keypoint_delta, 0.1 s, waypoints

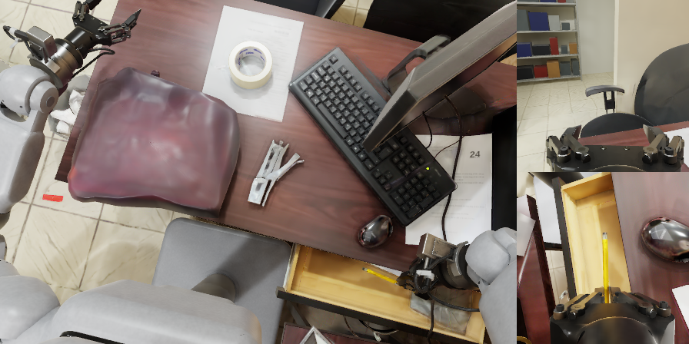R 314 915 -101, -23 95 -22, 37 30 88, 7. L -305 813 520, 48 30 83, 87 -1 -50, 88. Camera 1135, 0 99 16, 100 0 0

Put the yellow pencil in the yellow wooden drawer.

R494508488509497489499495479
